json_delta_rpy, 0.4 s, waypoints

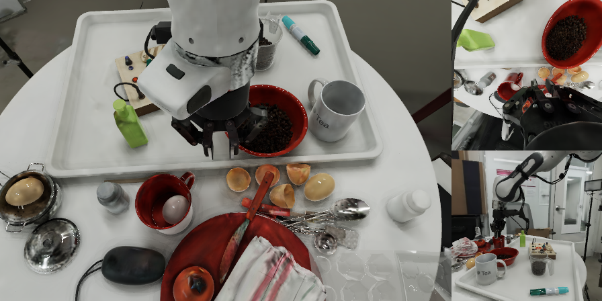R 780 -41 121, 13 1 -99, -3 100 0, 29. Camera 994 -33 546, -45 0 -89, 1 100 0

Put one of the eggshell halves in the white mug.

{"arm": {"position": {"x": 14.8, "y": 11.7, "z": -19.3}, "rotation": {"roll": 0.1, "pitch": -0.1, "yaw": -1.4}, "grip": 0.34}}
